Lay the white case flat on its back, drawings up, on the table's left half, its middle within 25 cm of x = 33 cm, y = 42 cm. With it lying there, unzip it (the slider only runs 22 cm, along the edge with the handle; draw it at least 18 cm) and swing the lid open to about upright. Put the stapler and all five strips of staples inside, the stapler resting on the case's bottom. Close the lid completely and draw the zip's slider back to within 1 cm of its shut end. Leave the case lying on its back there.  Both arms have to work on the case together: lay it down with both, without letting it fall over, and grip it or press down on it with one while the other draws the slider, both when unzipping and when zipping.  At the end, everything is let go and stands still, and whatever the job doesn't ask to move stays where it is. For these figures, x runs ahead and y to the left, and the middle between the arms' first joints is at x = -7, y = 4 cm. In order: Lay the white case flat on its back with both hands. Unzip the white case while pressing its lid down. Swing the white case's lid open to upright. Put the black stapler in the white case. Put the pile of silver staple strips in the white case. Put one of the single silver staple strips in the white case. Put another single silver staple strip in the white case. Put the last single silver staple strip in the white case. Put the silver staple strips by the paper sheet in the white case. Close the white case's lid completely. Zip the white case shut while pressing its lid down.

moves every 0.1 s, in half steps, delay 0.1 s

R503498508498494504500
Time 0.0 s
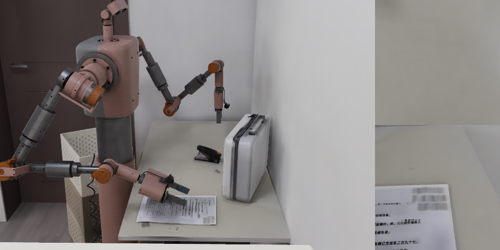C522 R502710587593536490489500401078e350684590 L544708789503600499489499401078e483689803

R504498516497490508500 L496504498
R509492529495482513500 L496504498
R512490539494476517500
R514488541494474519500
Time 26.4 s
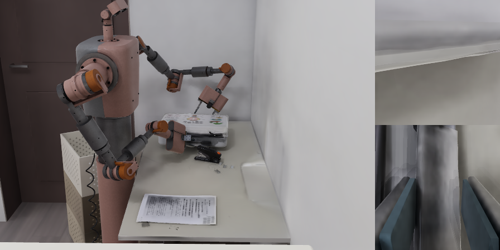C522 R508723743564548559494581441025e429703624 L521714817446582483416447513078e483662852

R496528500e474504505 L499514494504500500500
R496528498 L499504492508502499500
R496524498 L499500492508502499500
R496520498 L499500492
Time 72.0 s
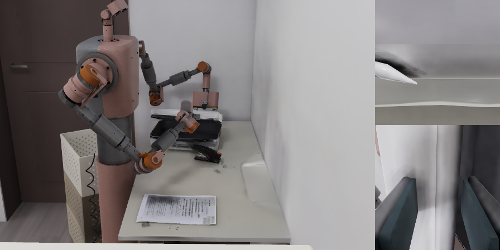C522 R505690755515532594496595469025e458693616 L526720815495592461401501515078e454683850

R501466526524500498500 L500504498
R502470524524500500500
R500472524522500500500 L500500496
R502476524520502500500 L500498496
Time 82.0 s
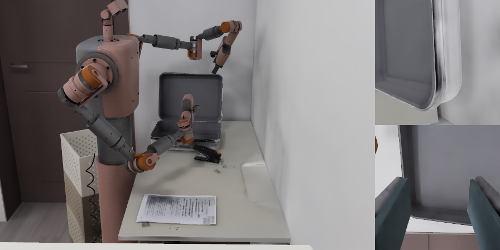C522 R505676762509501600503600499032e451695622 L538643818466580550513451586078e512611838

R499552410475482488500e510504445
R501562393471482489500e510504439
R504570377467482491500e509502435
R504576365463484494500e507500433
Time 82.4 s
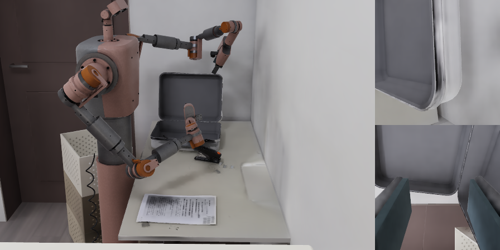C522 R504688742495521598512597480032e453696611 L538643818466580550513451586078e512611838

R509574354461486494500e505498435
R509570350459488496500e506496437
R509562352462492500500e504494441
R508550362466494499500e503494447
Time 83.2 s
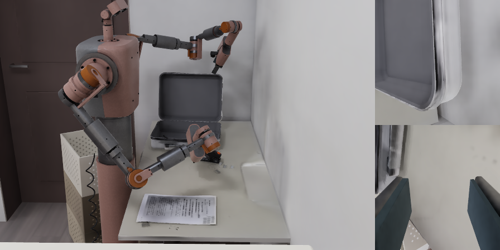C522 R505712691484563576519577439032e455695590 L538643818466580550513451586078e512611838

hold
hold
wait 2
R501506488498500500500e498500496
R500520456490500503500e494500484
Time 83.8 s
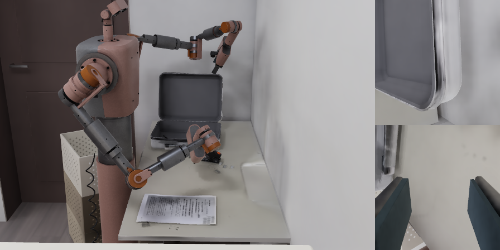C522 R505712688484565574519576438032e455694589 L538643818466580550513451586078e512611838

R499538414478500504500e493498471
R497552372468500505500e490496459
R491556334461500510500e487494447
R482552305455502515500e484492439
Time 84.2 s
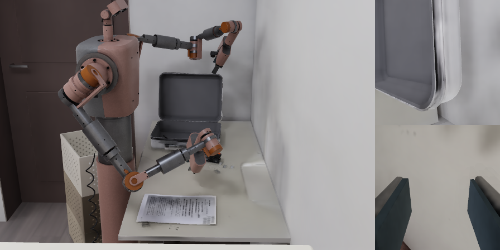C522 R504719672481575564518566427032e454694584 L538643818466580550513451586078e512611838

R470540286454504519500e477490436
R457524277452508521500e475488432
R445506278452510525500e475484432
R434486290455510529500e475482436
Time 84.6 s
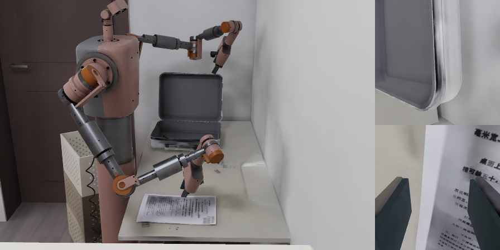C522 R496728622469590532507535407032e449691569 L538643818466580550513451586078e512611838

R429470312459514528500e476482440
R430462342466514526500e474482446
R439460376474512523500e479484456
R453464412480510518500e485488469
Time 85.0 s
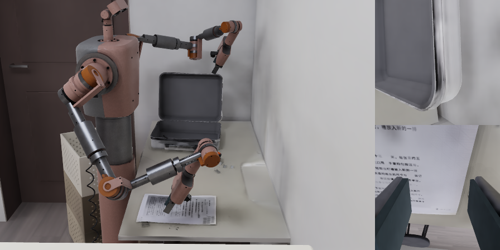C522 R483724588454588511496510401032e445688559 L538643818466580550513451586078e512611838

R471478451489506509500e490492483
R490492481e495498492
R498498496
hold
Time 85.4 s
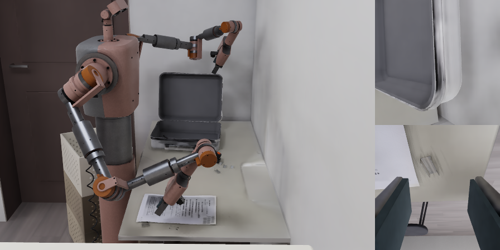C522 R477719576448585505491500400032e443687554 L538643818466580550513451586078e512611838

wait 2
L508508475498504496500e509506485
L521524411493512489500e527524447
L526538341486522479500e540540403
L518544301478526478500e542550379
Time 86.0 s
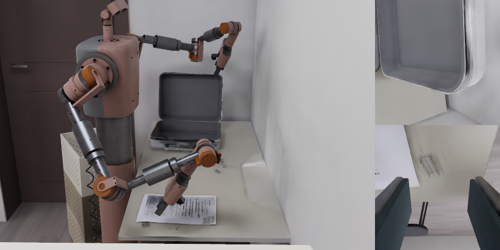C522 R477719576448585505491500400032e443687554 L540646806474583549514453587078e515614831

L505536309476524482500e532546384
L495522368483516488500e518532418
L494508444491508495500e507514465
L499500488
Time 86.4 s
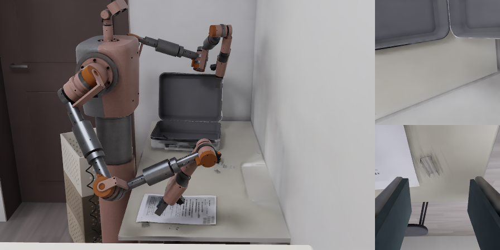C522 R477719576448585505491500400032e443687554 L541652774490591539522463591078e521622812

hold
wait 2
L500528480498500498500e499518492
L494594422487504495500e495566468
L475664356473510491500e484620443
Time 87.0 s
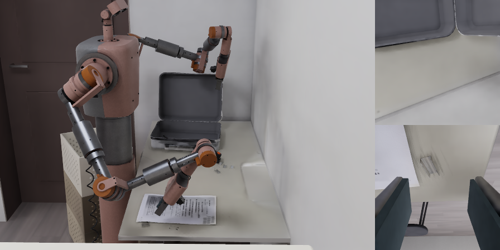C522 R477719576448585505491500400032e443687554 L542657770492593537521466592078e521627809

L444698307461514490500e466652427
L414684290455514494500e450656425
L403638313458512498500e443632433
L427580377470508501500e456584458
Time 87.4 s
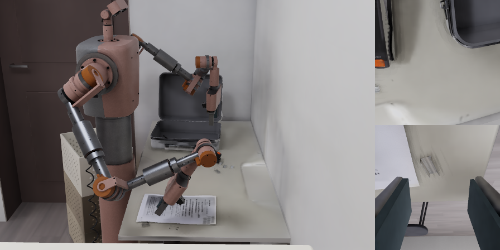C522 R477719576448585505491500400032e443687554 L530694731500600510527491596078e515653797

L467530451488504501500e480534484
L491506491
hold
hold
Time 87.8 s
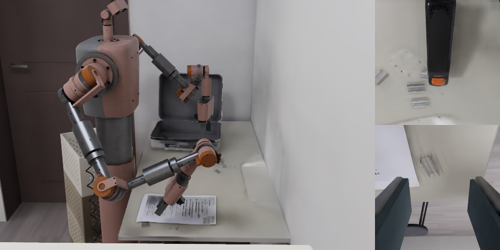C522 R477719576448585505491500400032e443687554 L523701719500600500530500595078e509663792

hold
L506530497e488518503
L516598494498500500500e463556508
L516650498498502502500e441580512
L505630508502502502500e447566509
L499560508e474530505
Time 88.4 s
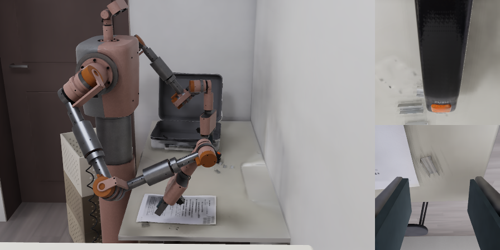C522 R477719576448585505491500400032e443687554 L526721719500600499531500595078e503672793

L498514502
hold
hold
hold
L502500498500500500460
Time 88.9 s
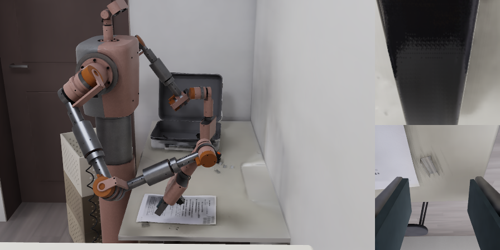C522 R477719576448585505491500400032e443687554 L526726720500600501531499595078e500675793

L500500498500500500460
L500500500500500500460
L500500500500500500460
L500500500500500500472
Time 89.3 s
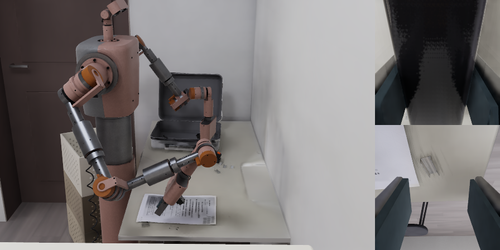C522 R477719576448585505491500400032e443687554 L526726720500600500531500595029e500675793

L500500500500500500472
L500500500500500500472
L500490500
L500480500
L502458500e490512477
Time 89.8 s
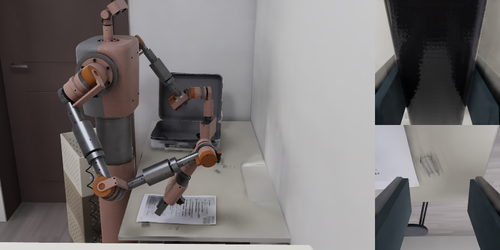C522 R477719576448585505491500400032e443687554 L526725720500600501531499595029e500675793

L500440500e491510469
L500422496
L500408496
L502414496
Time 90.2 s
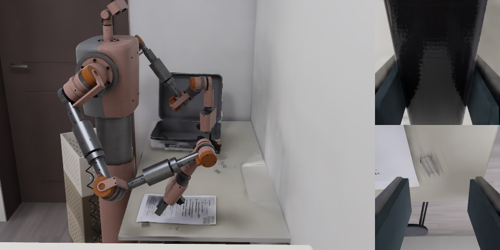C522 R477719576448585505491500400032e443687554 L526714720500600501531499595029e500675789

L502426498
L502450498
L502470498
L500488500
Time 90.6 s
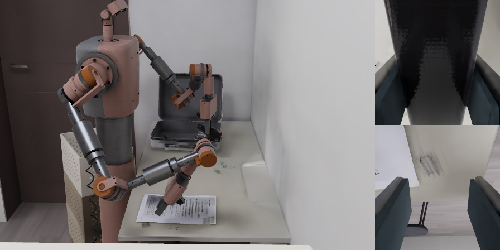C522 R477719576448585505491500400032e443687554 L526698720500600501531499595029e504669784

L500496500
hold
hold
L502498502498498498490e496504498
L511492507495492494490e485518493
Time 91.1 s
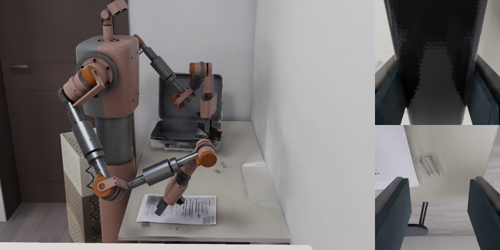C522 R477719576448585505491500400032e443687554 L526697720500600501531499595029e505668784

L520486516493482491490e473532487
L521484532491472491490e458546482
L521486552491462491490e445554477
L514494575491452493490e435560474
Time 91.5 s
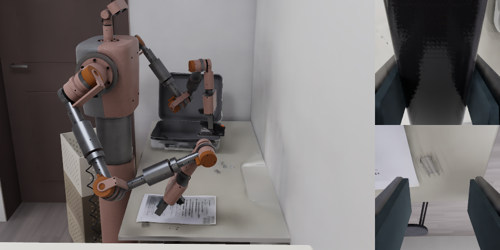C522 R477719576448585505491500400032e443687554 L531694726508600496515503599029e498676781

L498506595494444497490e425562473
L477518611496438504490e421558474
L457528615497436510490e421550474
L441532609499440512490e425542475
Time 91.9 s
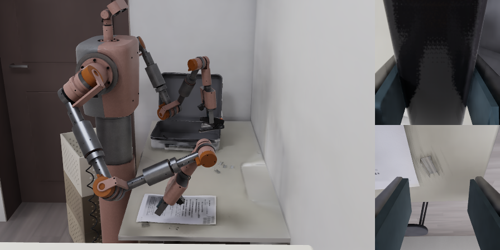C522 R477719576448585505491500400032e443687554 L529696747510599497473505596029e483688776

L433532593501448514490e434534481
L439528569501460514490e450524485
L460518540501476510490e469514491
L483506514500490504490e487504495
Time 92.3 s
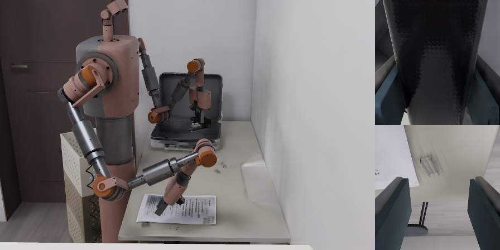C522 R477719576448585505491500400032e443687554 L517702765501600500442500582029e471694772

L496502502
hold
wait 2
L502524498e483510508
L504584498e442532524
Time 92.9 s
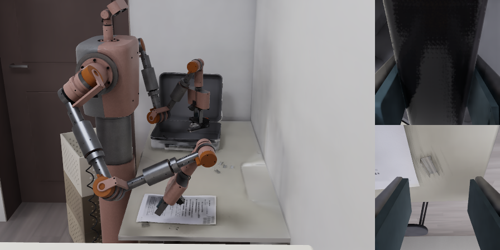C522 R477719576448585505491500400032e443687554 L516703765500600500440500580029e468696772

L500628500e409544537
L490610505e423534534
L488552505e463514516
L496512502
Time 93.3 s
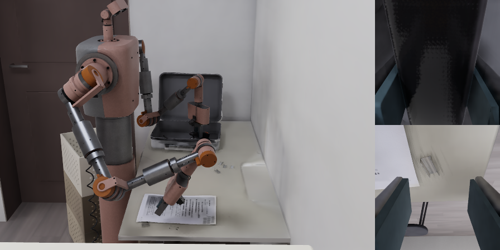C522 R477719576448585505491500400032e443687554 L516723765500600500440500580029e456702777

L500500500
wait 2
L500500500500500500521
L500500500500500500521
L500500500500500500513
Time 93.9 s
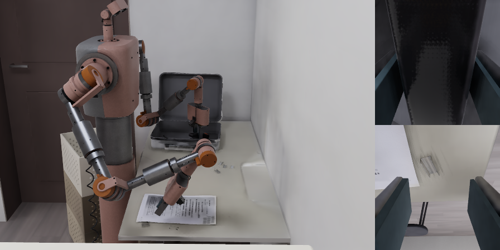C522 R477719576448585505491500400032e442687554 L515723765500600500440500580043e455702778

hold
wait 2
L500480500
L500460500
L502432500e555482508
